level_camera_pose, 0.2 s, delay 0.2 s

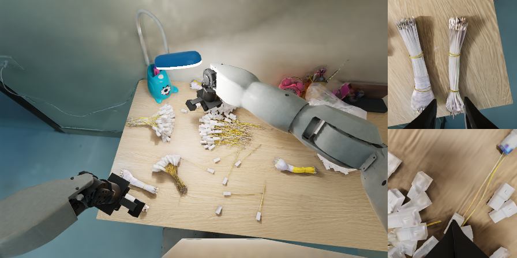R 54 736 475, -9 100 -5, -51 0 86, 0. L -242 672 93, 3 100 7, -44 8 -89, 29. Base. Head 0 63. Camera 762, 0 89 45, 100 0 0
R514684369491600495449500586000 L439668273503600507456508411029 B500500500 E500500

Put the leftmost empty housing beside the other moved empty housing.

R513680370491600496448499586000 L439669273503600507456507411030
